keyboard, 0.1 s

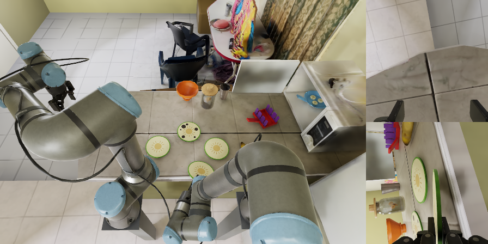R 84 945 327, 38 39 84, -17 92 -35, 10. L -540 755 616, 0 100 0, 16 0 99, 79. Camera 997, 1 82 57, 100 -1 0

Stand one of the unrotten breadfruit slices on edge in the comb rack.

R> r5 w4 k2 e1 j1 x1
